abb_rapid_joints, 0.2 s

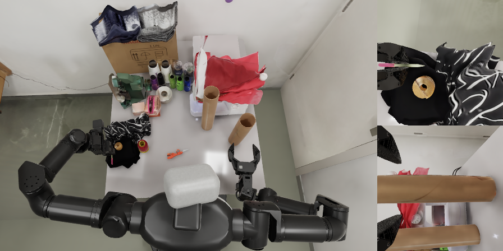R joints -25 -86 87 -144 140 26 71, 366 -253 224, 98 0 -20, 0 100 0, 92. L joints 50 94 28 -100 139 53 44, 299 448 57, 0 -1 -100, 23 -97 1, 5. Camera 42 -3 1337, 33 2 -94, 7 -100 0
T_ROB_R: MoveAbsJ [-24.8,-85.8,86.8,-143.9,140.5,26.1,71.1], vmax, fine, tool0;
T_ROB_R: g_MoveTo 92.0;
T_ROB_L: MoveAbsJ [49.6,93.8,28.2,-100.3,138.5,52.5,44.0], vmax, fine, tool0;
T_ROB_L: g_MoveTo 5.0;

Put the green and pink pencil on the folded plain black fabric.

T_ROB_R: g_MoveTo 92.4;
T_ROB_L: MoveAbsJ [50.0,94.1,28.0,-100.1,138.1,52.2,43.5], vmax, fine, tool0;
T_ROB_L: g_MoveTo 0.0;
